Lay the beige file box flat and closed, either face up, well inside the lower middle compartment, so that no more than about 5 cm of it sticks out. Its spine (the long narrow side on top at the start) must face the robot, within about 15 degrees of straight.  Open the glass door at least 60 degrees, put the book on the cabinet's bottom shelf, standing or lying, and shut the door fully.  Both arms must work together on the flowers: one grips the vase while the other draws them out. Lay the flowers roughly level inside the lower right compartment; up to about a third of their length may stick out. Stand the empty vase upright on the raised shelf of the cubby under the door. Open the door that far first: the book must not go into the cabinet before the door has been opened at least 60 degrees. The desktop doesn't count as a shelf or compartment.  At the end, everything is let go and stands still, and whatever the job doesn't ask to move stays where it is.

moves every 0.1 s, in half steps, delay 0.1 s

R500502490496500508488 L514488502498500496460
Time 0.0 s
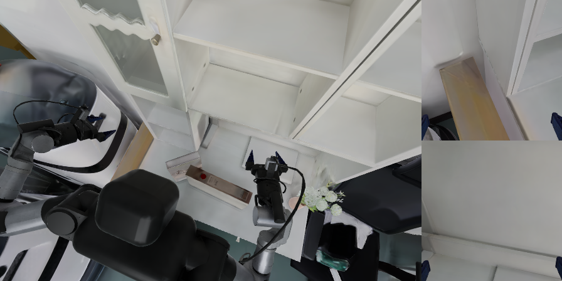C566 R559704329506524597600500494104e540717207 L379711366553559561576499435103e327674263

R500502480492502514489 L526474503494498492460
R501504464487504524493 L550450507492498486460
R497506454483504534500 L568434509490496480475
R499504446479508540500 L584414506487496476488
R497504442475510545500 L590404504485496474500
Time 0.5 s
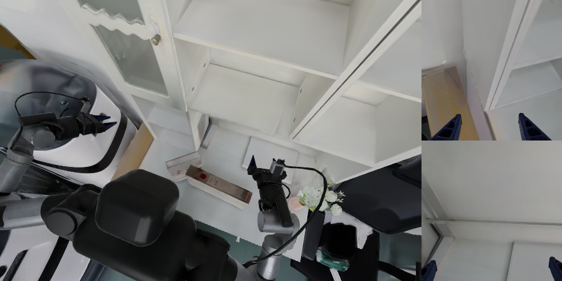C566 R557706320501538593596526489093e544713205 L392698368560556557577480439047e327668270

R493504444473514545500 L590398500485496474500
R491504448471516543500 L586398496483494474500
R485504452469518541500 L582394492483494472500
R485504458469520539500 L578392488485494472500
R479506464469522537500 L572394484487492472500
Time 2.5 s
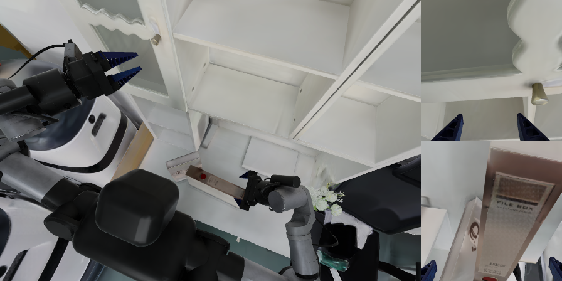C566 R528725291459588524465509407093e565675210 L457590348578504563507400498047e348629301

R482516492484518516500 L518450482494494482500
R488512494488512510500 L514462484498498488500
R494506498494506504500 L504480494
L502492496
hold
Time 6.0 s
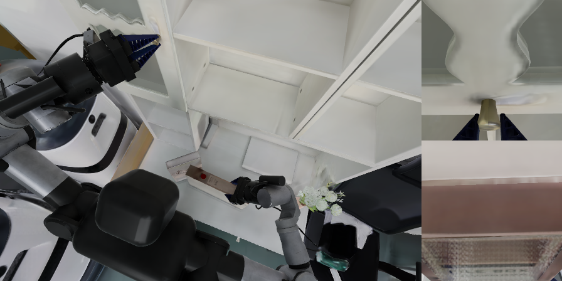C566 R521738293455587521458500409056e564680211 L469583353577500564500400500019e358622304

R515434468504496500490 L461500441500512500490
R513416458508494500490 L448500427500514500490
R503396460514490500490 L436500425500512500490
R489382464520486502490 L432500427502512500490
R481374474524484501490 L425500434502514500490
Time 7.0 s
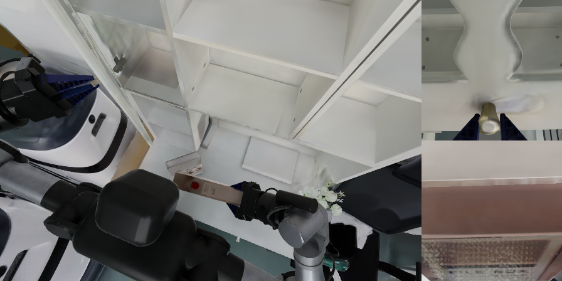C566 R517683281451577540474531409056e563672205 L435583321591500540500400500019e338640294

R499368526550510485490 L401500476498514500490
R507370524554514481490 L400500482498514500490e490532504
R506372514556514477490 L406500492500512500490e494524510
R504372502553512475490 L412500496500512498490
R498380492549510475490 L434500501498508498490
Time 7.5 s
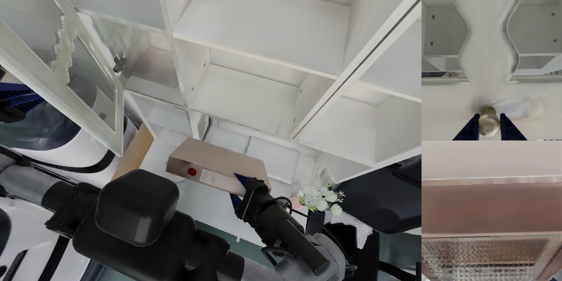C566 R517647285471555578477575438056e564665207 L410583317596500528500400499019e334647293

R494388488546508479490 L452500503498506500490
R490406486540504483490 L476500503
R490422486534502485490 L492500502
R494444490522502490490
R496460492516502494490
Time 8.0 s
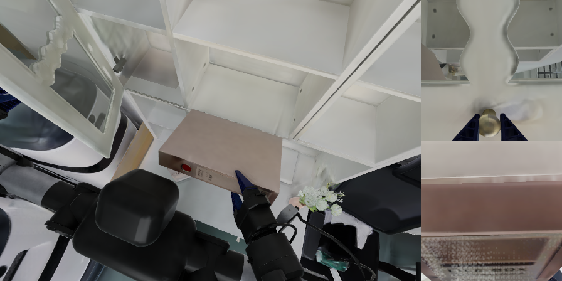C566 R516629282480536591486591461056e564660208 L406583317597500526500400500019e334647293

R498478496510500496490
R498488498
R500494500
R500496500
R500496500
R500494500
R500496500
hold
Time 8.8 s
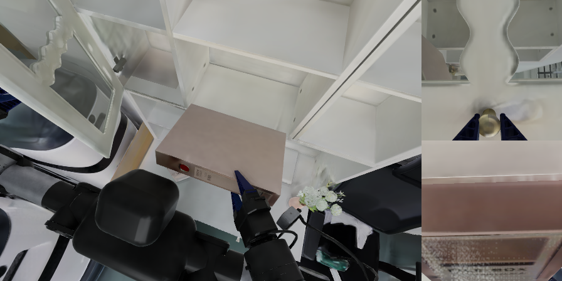C566 R515626282481532593487593465056e564661209 L406583317597500526500400500019e334647293

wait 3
R506506518502500500490
R513512536506500498490
R523528560506502498490
R528536575510502498490
R530544583510500496490
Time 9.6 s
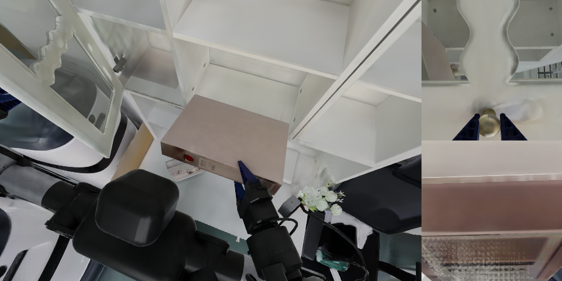C566 R520629293482525595489596473056e565666208 L406583317597500526500400500019e334647293

R528544585510498496490
R530544585510500496490
R530546585510500496490
R526552583510498496490
R526556581512498498490
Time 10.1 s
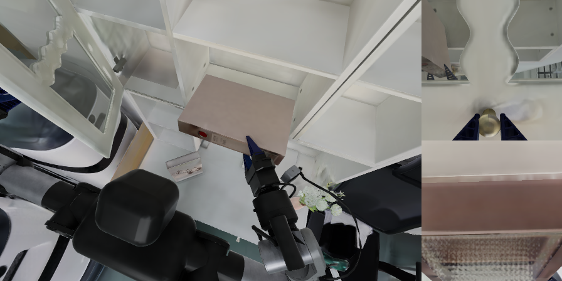C566 R528638315483514598495599485056e564678208 L406583317597500526500400500019e334647293

R524560577514500498490
R522562572514500496490
R513558554510498496490
R511550540508498500490
R509536528506498500490
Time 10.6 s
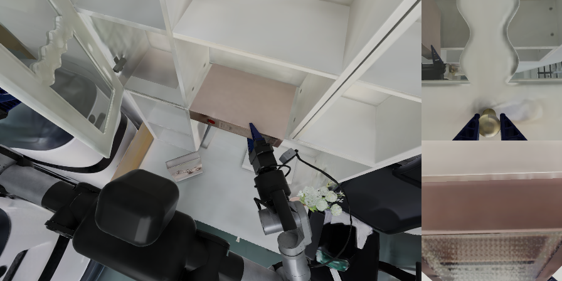C566 R534651332484501599500600499056e562687209 L406583317597500526500400500019e334647293

R504530518
R502514508
R500506502
hold
hold
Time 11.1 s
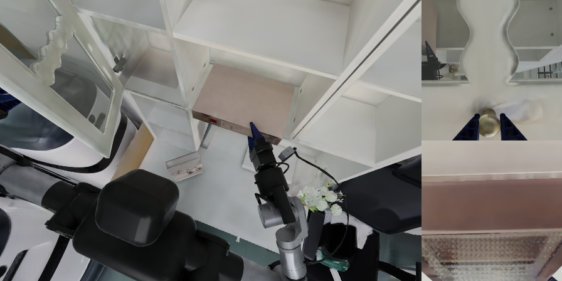C566 R535655334483501599500600499056e561690210 L406583317597500526500400500019e334647293

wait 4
R498500500502500500530
R498500500502500500530
R500502500500500500525
R500502500500500500507
hold
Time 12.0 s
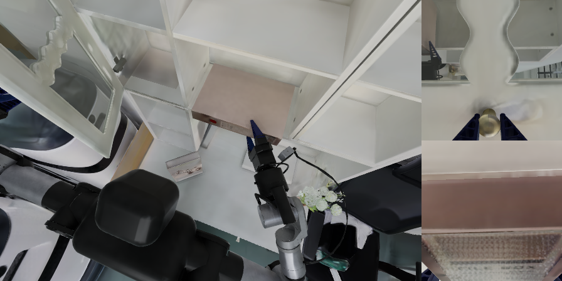C566 R534654334483499599500600501084e560691209 L406583317597500526500400500019e334647293

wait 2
R504502480
R507502460
R503504444490500504500
R495510438482498506500
R471516461470496513500
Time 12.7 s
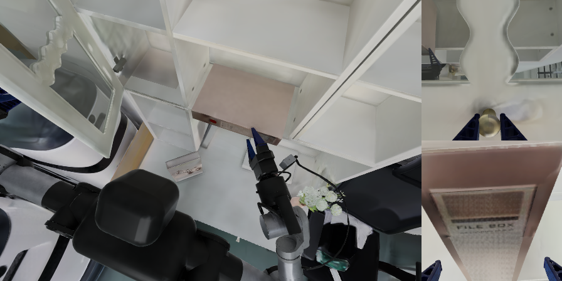C566 R534656323481506598497600494085e559689205 L406583317597500526500400500019e334647293

R452526485456494519500
R442528495454490517500
R448526499456492517500
R464520511466494515500
R480516520474494511500
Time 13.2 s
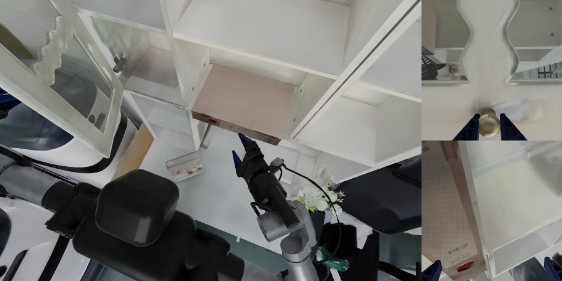C566 R521663322471538588484589457085e564672207 L406583317597500526500400500019e334647293

R501508534486498506500
R515500546
R517502544
R515500538
R508500520
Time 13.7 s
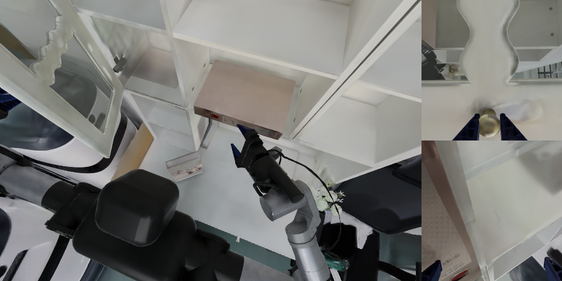C566 R523664332469542585482586451085e565659212 L406583317597500526500400500019e334647293

R504500506
hold
hold
R500506482500500502485
R499514464500500502485
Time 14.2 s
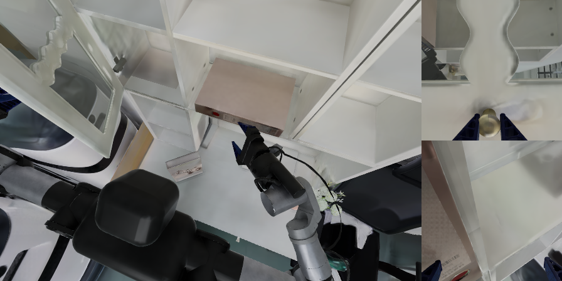C566 R524665331469542585481585451079e565661211 L406583317597500526500400500019e334647293

R497540448496496504491
R497560440494492508500
R493590450488486516500
R491610466484480522500
R490624484479478524500
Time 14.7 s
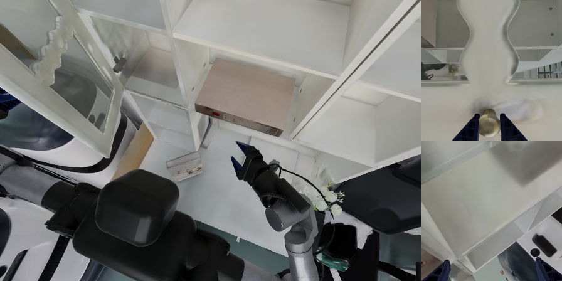C566 R522686318454545576479578441071e563679208 L406583317597500526500400500019e334647293

R486624496474478523500
R480618504472478519500
R478612510472478517500
R472608517470476513500
R468606521466476513500
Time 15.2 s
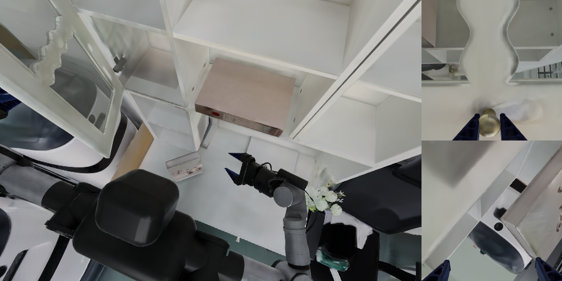C566 R517713320434552554482560422071e563688220 L406583317597500526500400500019e334647293

R461606527464476509500
R455608533462474505500
R447600533460476503500
R443594533458478501500
R445580529460480499500
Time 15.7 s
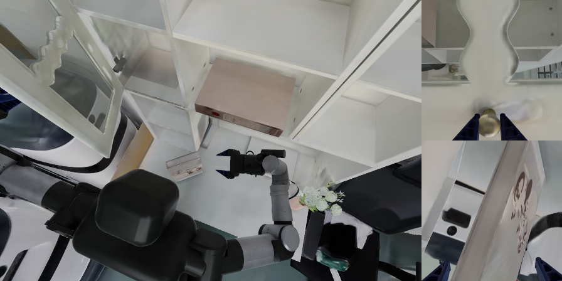C566 R502742327423562514502525403071e555697253 L406583317597500526500400500019e334647293

R447570527464484499500
R454556521470488499500
R460548515476490497500
R474534513482494496500
R480524508486494498500
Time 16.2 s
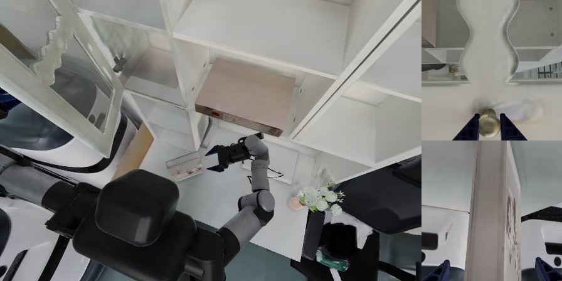C566 R492754331423564493512503401071e542698274 L406583317597500526500400500019e334647293

R492512504494498498500
hold
hold
hold
hold
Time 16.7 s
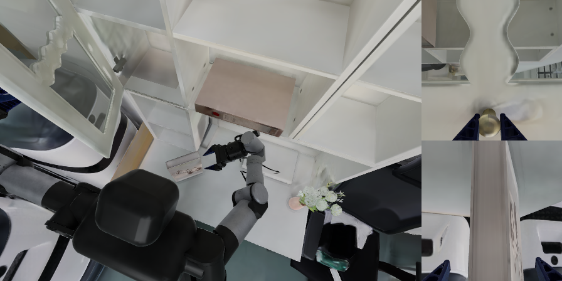C566 R491756332424564490513501401071e538698279 L406583317597500526500400500019e334647293

R490510498
R480520496
R470526495
R466530493
R466530493
R466530493
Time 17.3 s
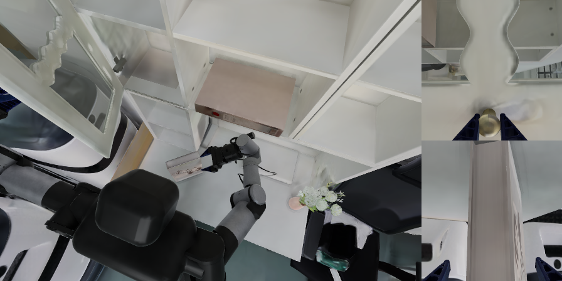C566 R484763331424565491513501401071e536701278 L406583317597500526500400500019e334647293

R470524495
R472520495
R484510496
R494504496
hold
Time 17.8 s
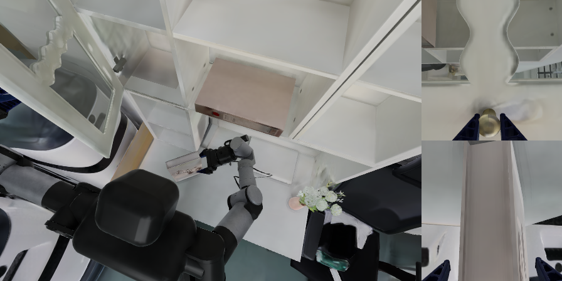C566 R480766330424564490513501401071e534704277 L406583317597500526500400500019e334647293

hold
R500500500500500500460
R500500500500500500460
R500500500500498500460
R500500500500500500460
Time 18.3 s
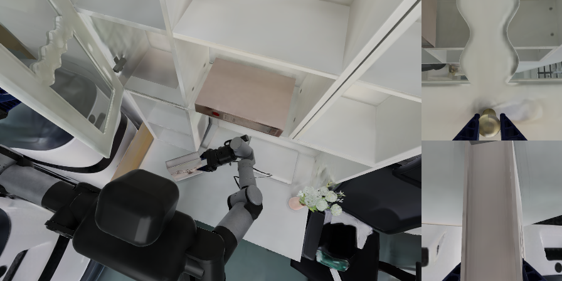C566 R480766330424564490513500401043e534704277 L406583317597500526500400500019e334647293

R498502500500500500460
R500502500500500500460
hold
hold
hold
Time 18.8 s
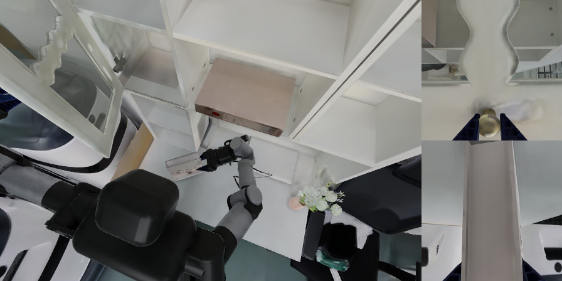C566 R480766330424564490513500401042e535704276 L406583317597500526500400500019e334647293

hold
R496482492
R494464484
R482442486504502500490
R470430493508506500463
R458424499514512498464
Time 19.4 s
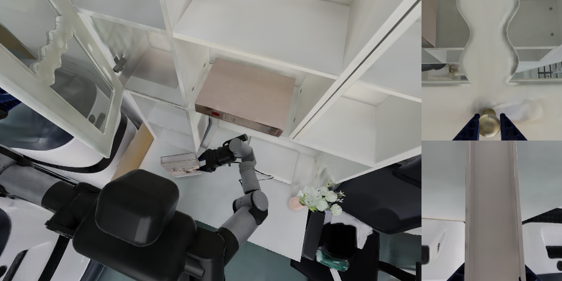C566 R476756328425566496508502400037e542704269 L406583317597500526500400500019e334647293

R452424505518516498464
R444416511520520500464
R442412517520526500490
R444406517522528502490
R448404517520528504490
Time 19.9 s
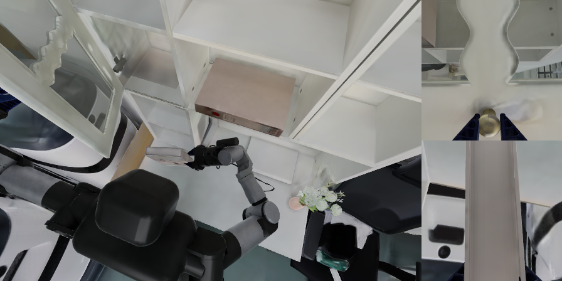C566 R464738333429567522486517402037e549703262 L406583317597500526500400500019e334647293

R454404515516526506490
R460404515514524506490
R466396515510524508490
R470390513508524510490
R474384511504524510490
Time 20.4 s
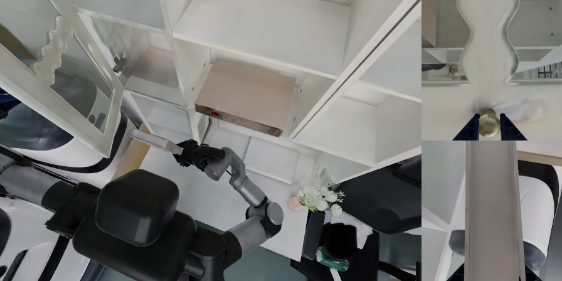C566 R456714338434560545460524411037e550698265 L406583317597500526500400500019e334647293

R474378507500522512490
R478372502500518512490
R480372498498516510490
R484372496496514510490
R484372492494510512490
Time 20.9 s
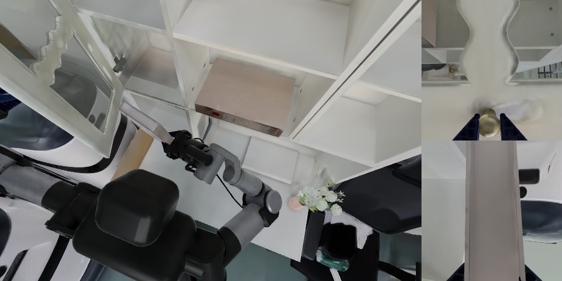C566 R451684338438556554443515419037e546686277 L406583317597500526500400500019e334647293

R490372494492508512490
R494370494494508512490
R498372500494508512490
R496374504492508510490
R496392514492512508490
